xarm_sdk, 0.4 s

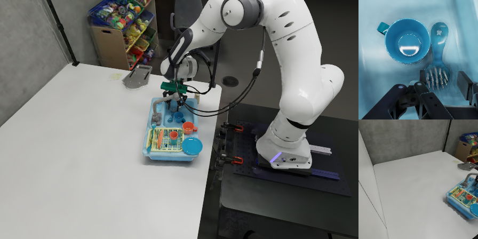R 508 -222 74, 4 33 -94, 100 -5 2, 48. Camera 300 543 908, 14 -63 -76, -98 -22 0
arm.set_servo_cartesian([507.6, -222.0, 74.1, 178.5, -19.7, 87.8])
arm.set_gripper_position(466)

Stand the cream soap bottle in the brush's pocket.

arm.set_servo_cartesian([504.9, -222.3, 75.7, 178.7, -19.4, 87.8])
arm.set_gripper_position(472)
